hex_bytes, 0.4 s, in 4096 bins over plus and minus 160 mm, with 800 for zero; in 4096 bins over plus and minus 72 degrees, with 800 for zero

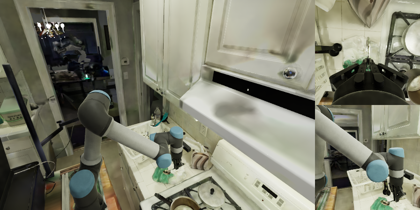R 123 821 732, 5 100 4, 53 0 -85, 7. Camera 917, 0 45 89, 100 0 0

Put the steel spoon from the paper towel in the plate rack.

7F17F47F7800802809FFB
